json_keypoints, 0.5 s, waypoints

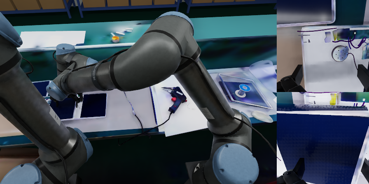R 405 315 46, -28 23 -93, 2 -97 -24, 88. L 412 479 48, 0 -20 -98, 2 -98 20, 87. Camera -120 -7 727, 65 -6 -75, -10 -100 0
{"right": {"points": [439.0, 288.1, 157.4, 403.6, 367.6, 58.8, 406.0, 263.3, 32.5]}, "left": {"points": [412.6, 504.0, 165.3, 413.5, 426.8, 58.9, 411.2, 532.0, 36.9]}}

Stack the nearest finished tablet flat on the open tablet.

{"right": {"points": [443.6, 260.6, 162.3, 405.2, 339.6, 64.4, 412.1, 235.8, 37.0]}, "left": {"points": [415.7, 470.9, 164.5, 420.3, 393.6, 58.3, 414.0, 498.0, 35.9]}}
